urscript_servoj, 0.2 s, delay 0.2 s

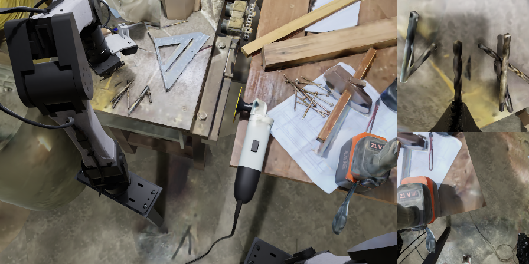R joints -41 90 110 -90 -17 -37, 273 -394 302, 44 2 -90, -1 -100 -2, 94. L joints 36 101 65 -55 -1 58, 240 407 43, -2 0 -100, -38 -92 1, 4. Camera -70 -31 801, 33 17 -93, 46 -89 0
servoj([-0.7143, 1.5784, 1.9204, -1.5626, -0.3035, -0.6488]) # right
rq_move(0) # right
servoj([0.6282, 1.7575, 1.1385, -0.9666, -0.0125, 1.0109]) # left
rq_move(243) # left

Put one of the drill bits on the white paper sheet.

servoj([0.3262, 1.5620, 1.2428, -1.2806, 0.0308, 0.6479]) # left
rq_move(255) # left
